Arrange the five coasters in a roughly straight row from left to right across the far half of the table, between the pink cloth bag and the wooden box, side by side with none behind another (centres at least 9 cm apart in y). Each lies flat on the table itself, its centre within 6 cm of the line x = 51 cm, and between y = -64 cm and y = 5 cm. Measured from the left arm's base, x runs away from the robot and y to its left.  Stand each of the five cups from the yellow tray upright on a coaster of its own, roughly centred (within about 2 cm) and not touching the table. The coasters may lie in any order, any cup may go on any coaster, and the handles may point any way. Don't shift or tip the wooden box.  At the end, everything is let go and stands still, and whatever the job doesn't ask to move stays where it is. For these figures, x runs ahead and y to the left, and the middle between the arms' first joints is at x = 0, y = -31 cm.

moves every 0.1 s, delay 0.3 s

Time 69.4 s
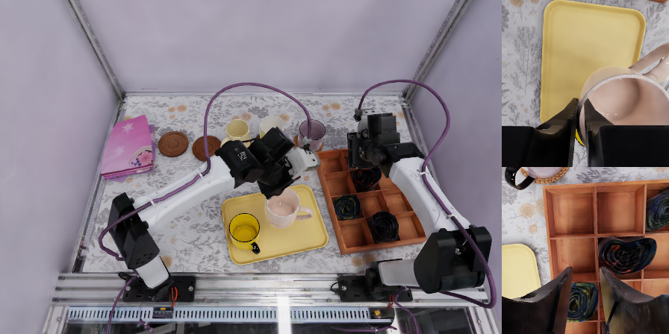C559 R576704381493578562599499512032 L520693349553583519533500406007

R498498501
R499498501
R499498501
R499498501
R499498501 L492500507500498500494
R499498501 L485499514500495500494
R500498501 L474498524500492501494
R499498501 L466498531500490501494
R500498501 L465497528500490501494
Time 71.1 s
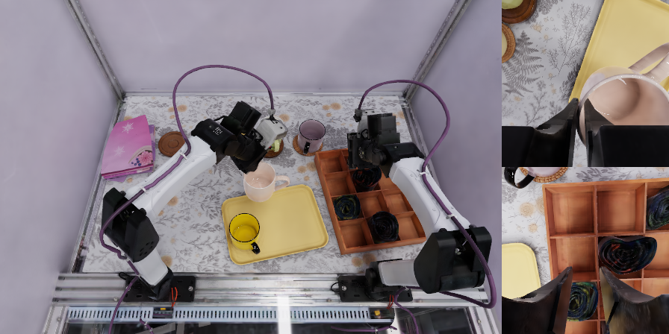C559 R576704380493578562599499512032 L501694370546584530555499416007

L472491520501494501494
L472493521500494501494
L467494526500492502494
L471497521499493502494
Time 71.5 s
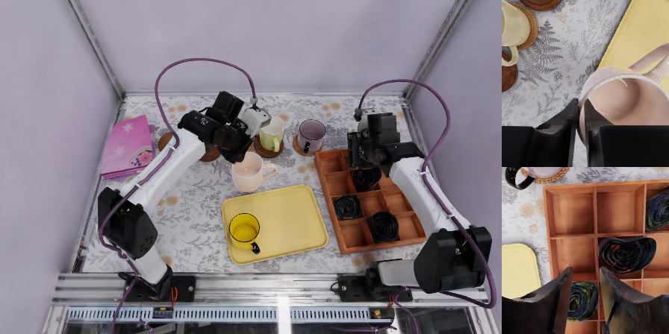C559 R576704381493578562599499512032 L492692377544583535563500422007

L471498521499493502494
L471497520499493502494
L467496525499492502494
L472496520499493502494
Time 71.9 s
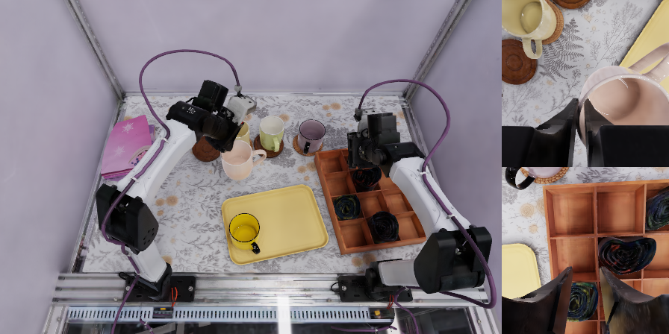C559 R576704381493578562599499512032 L483691386540583539570500429007

L471497520499493502494
L471497520498493502494
L466496525498492502494
L471497520499493502494
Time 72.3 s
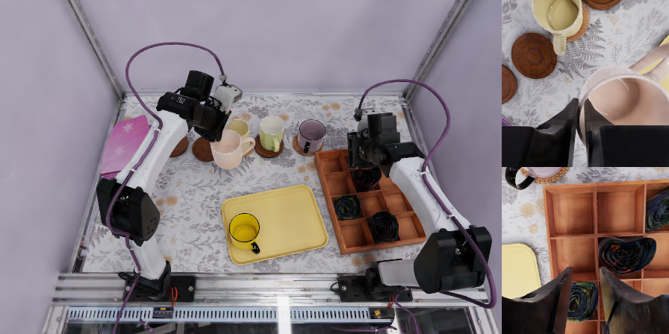C559 R576704381493578562599499512032 L475690394536583543577500436007

L470498519498493502494
L471498517498493502494
L467495524499491502494
L471497519499493502494
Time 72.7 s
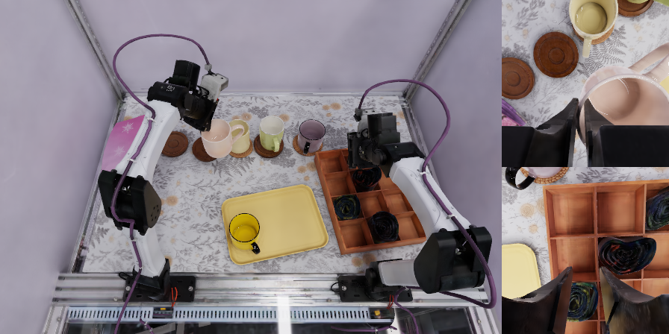C559 R576704381493578562599499512032 L467689402532583546582500443007

L469502518498491503494
L470507517497490503494
L471507517497489503494
L470518517497486503494
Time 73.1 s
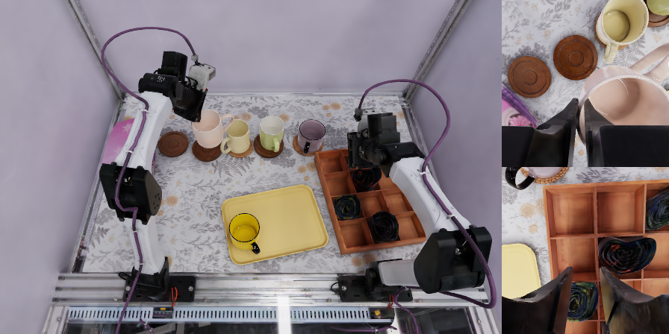C559 R576704381493578562599499512032 L458689411528582549587500450007

L471528513497483503494
L478526508498485503494
L485535506499485502494
L490538505500484502494
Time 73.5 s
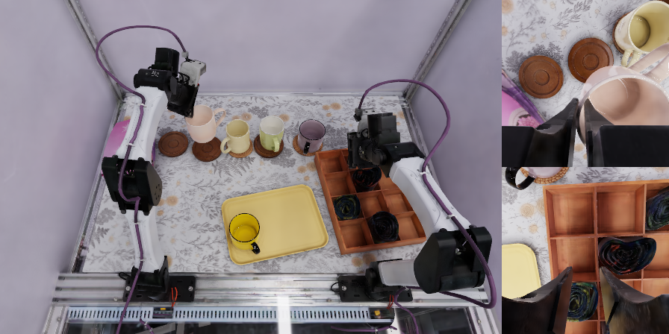C559 R576704381493578562599499512032 L451693417523584550591500459007

L491539506502484502494
L493520505504487503494
L496509509507490503494
L497503511508492502494
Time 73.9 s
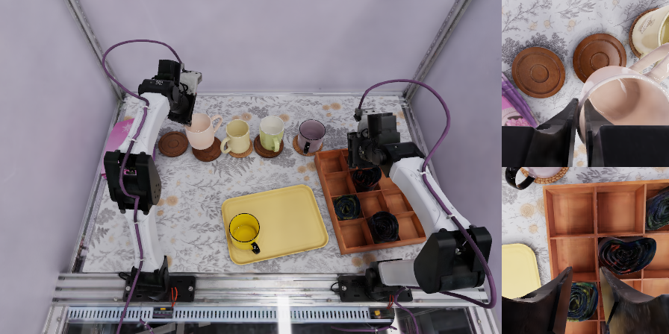C559 R576704381493578562599499512032 L448709417516587546595498470007

L498506509506493502494
L499508504504494502494
L500506503503495502494
L500507503503496502494
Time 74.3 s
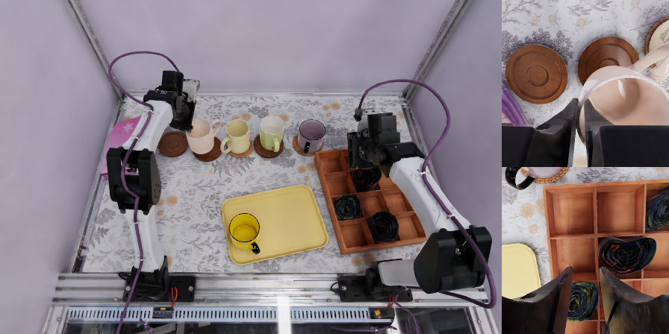C559 R576704381493578562599499512032 L447715419512586550597500477007

L500506503502497503494
L499507503501497503494
L499509503501497503494
L500512503500497503494
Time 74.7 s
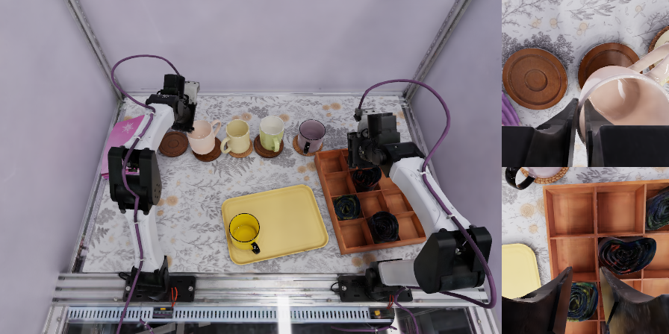C559 R576704381493578562599499512032 L447717420511585552598500479007

L500513501499498503494
L500511500499498503494
L499508498499498503494
L499505498500498503494
